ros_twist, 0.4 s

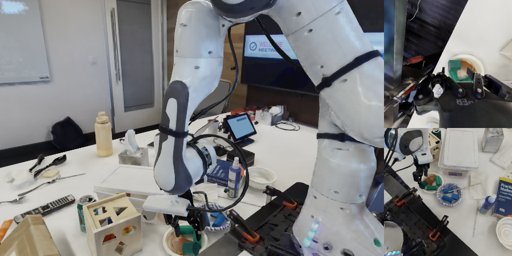R 315 162 73, -23 -8 -97, 91 35 -24, 70. Camera -105 556 632, 69 -65 -33, -68 -74 3

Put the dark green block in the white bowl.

twist: {linear: {x: -0.012, y: -0.005, z: -0.033}, angular: {x: -0.01, y: 0.00, z: 0.00}}
gripper: {position: 0.070}
